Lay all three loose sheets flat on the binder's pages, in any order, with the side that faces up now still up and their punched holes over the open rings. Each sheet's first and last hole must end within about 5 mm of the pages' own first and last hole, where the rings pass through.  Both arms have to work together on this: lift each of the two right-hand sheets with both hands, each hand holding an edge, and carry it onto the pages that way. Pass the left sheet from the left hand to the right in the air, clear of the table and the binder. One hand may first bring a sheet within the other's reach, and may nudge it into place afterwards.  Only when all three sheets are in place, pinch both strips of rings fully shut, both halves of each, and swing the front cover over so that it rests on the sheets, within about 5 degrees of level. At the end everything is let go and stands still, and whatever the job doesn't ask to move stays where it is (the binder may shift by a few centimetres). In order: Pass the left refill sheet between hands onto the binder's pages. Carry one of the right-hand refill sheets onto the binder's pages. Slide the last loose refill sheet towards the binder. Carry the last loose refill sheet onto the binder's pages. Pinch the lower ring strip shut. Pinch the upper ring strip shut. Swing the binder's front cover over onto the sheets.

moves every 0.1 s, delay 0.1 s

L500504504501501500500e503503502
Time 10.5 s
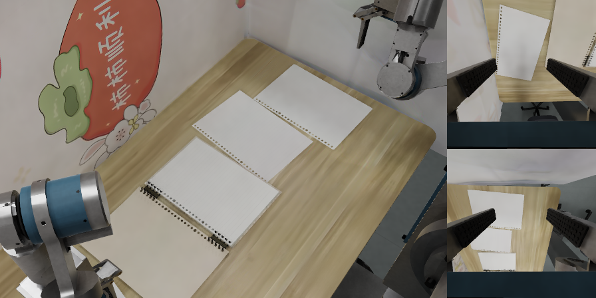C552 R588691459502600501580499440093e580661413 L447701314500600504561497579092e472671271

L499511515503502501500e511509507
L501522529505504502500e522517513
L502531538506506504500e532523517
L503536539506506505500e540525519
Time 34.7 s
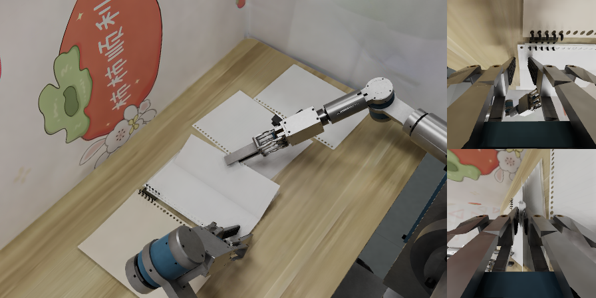C552 R502728415411539477529588537009e636695379 L510735372543572555421500561020e522697271

L500500500500500500486
L499500500500500500493
L500500500500500500493
L500500500500500500493
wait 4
R500499500 L500497500
R499498500 L500495501
R499497500 L500495500e487500491
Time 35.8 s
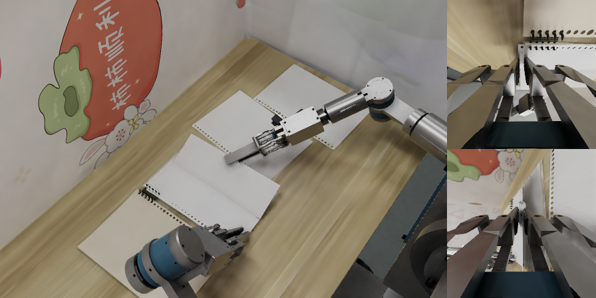C552 R502728415411539477529588537009e636695380 L510734372543572555421501561008e521697271

R499497500e511505511 L499495500e483500488
R499498500e513506513 L499496500
R501499502 L499496500
R500498501 L499496500
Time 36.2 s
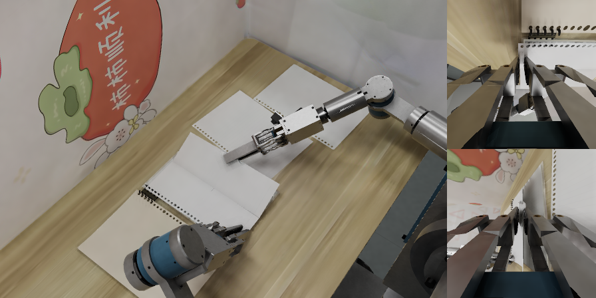C552 R502727415411539477529588537009e639696382 L510732372543572555421501561008e517697268

R500498500 L500496501e490499493
Re507503507 L500498500e488499491
R499499501e508503510 L499499500
R499500502 L498499501
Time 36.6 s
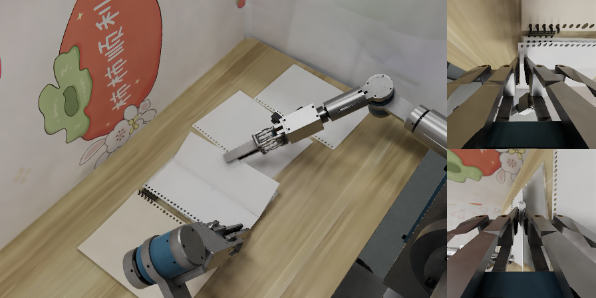C552 R502726415411539477529588537009e640696384 L510731372543572555421501561008e514696267

R498499502 L498499501
R498499501 L499498501
R499500501 L499498501e493499496
R499500501 L498499501e492499495
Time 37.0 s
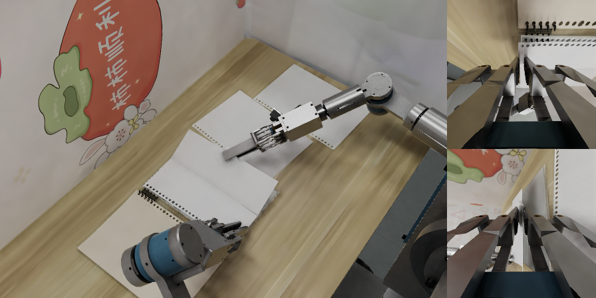C552 R501725416411539477529588538009e640697386 L509730373543572555421501561008e513696267

R498499502e504502507 L498500501
R498499502e504502508 L499499501
R499499502 L499499501
R498499501 L498499501
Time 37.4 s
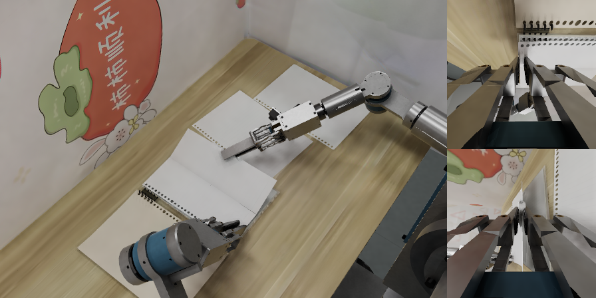C552 R500725416411539477529588537009e641697388 L508730374543572555421500561008e511696267

R498500501 L498498501
hold
hold
hold
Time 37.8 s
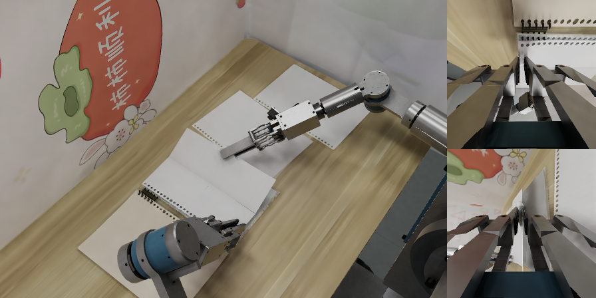C552 R500725417411539477529588537009e640697388 L508729374543572555421500561008e510695267

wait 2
R500499500500500500519
R500499500500500500519
R500500501500500500516
hold
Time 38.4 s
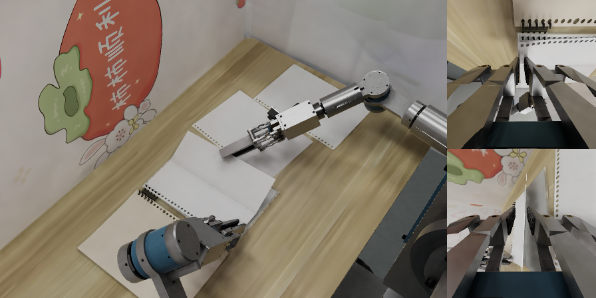C552 R500725417411539477529588537024e640697388 L508729374543572555421500561008e510695267

hold
hold
hold
hold
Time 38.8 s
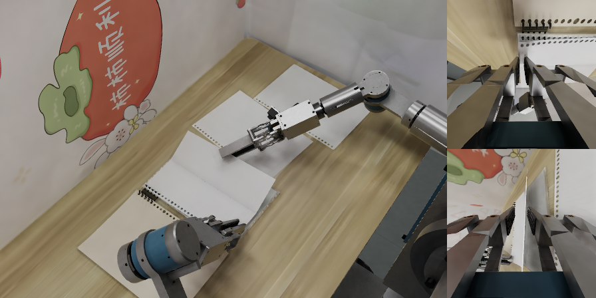C552 R500725417411539477529588538025e640697388 L508729374543572555421500561008e510695267

hold
hold
hold
hold
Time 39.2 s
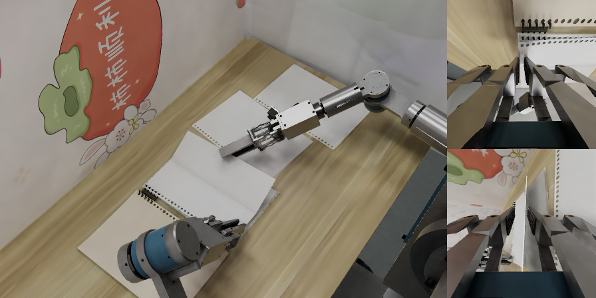C552 R500725417411539477529588538025e640697388 L508729374543572555421500561008e510695267

R500500499502500499500e498499497
R502500500507499496500e493498494
R506501505512498492500e487497492
R510502513515499489500e482495490
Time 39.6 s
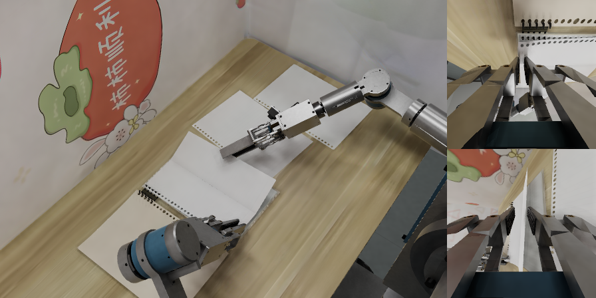C552 R501726418413544479532584544025e639697387 L508729374543572555421500561008e510695267

R514503520515501488500e481494489
R516503521512502489500e484495490
R512502516507502492500e489496494
R505501507503501497500e495498497
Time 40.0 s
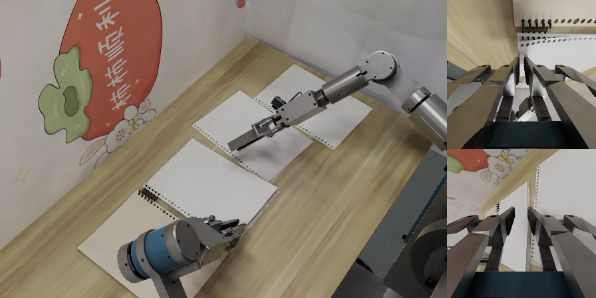C552 R506727425421560490545568558025e632695383 L508729374543572555421500561008e510695267

R501500502
hold
hold
hold
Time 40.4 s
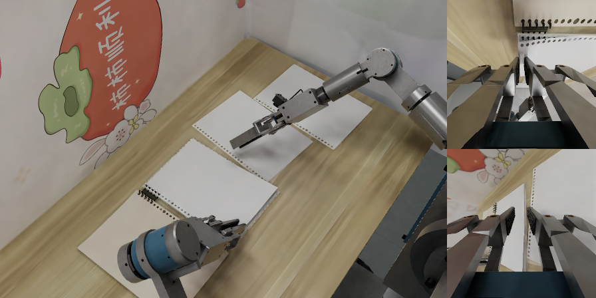C552 R507727426422562491546567559025e631695383 L508729374543572555421500561008e510695267

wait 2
L500503500e501501499
L500507500e503501498
L500508500e503501498
L500504500e501501499
hold
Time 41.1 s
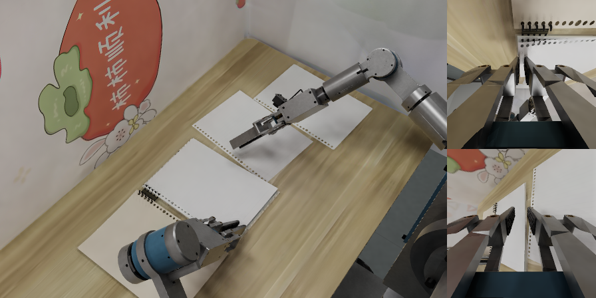C552 R507727426422561491546567559025e631695383 L508731374543572555421500562008e511696267

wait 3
L500500500500500500517
L500500500500500500517
L500500500500500500514
hold
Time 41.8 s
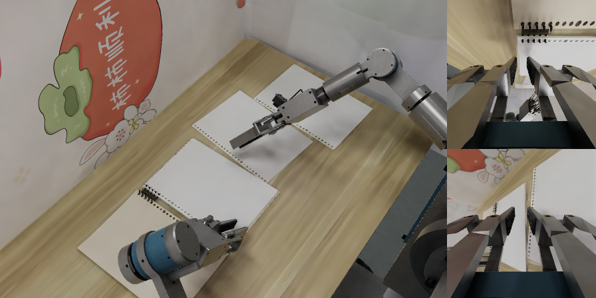C552 R507727426422561491546567559025e631695383 L508731374543572555421500562021e511696267

hold
hold
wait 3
R505488506505500494500 L500492500498500502500
R509476511511499489500 L500484500495500504500
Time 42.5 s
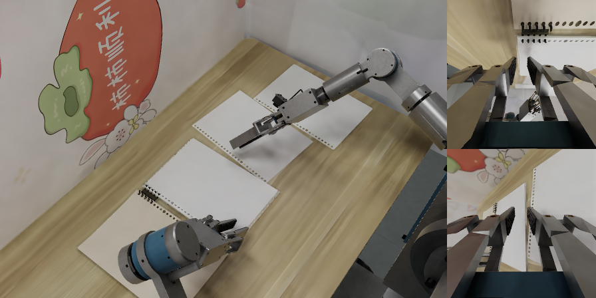C552 R508727427423563492547565559025e630695384 L508731374542573554421501561022e510695268

R509469514513498488500e481501534 L498478494490500508500
R510470514513499488500e478499541 L497475488487500511500
R507482511508499493500 L497484493492501508500
R502495504502500498500 L499495499498501503500e491496503
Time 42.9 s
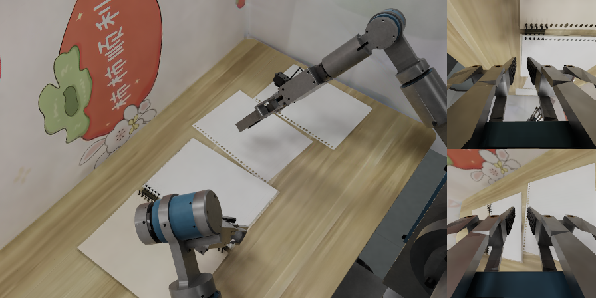C552 R511715431433574502555547569026e623694394 L508723371534583543421501561022e505692275

Le495499496
hold
hold
hold
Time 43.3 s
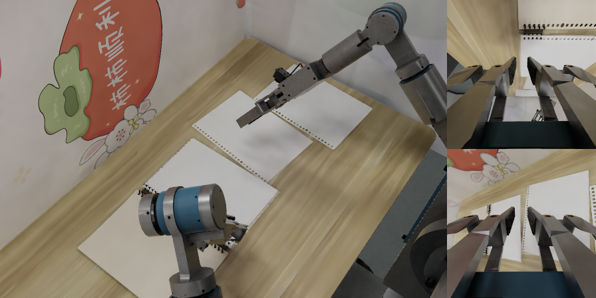C552 R511714432434575503555546570026e621694396 L507722371533584542421500561022e503691276

R500503505502500499500e498500501
R502510520505502496500e494498502
R505518538509504491500e487495504
R509522551512505488500e482493506
R512521556514504486500e481492507
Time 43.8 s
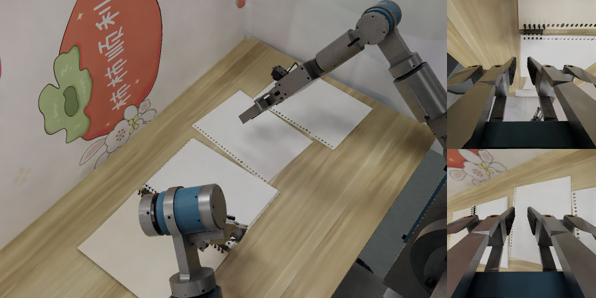C552 R514720443442581513562533571026e618693397 L507722371533584542421500561022e503691276

R516519555514504485500e481492507
R517513550513503486500e483492506
R514508539510502489500e486493504
R509504523506501493500e491495502
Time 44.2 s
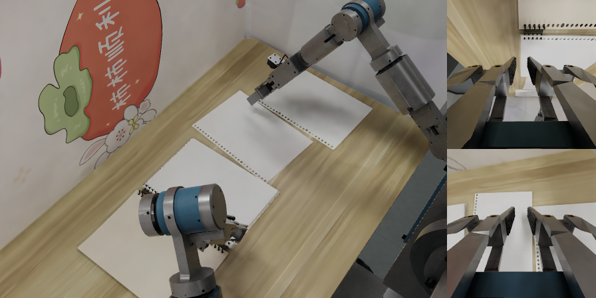C552 R520727465460586532570506572026e611690400 L507722371533584542421500561022e503691276

R504501509502501497500e496498501
hold
hold
hold
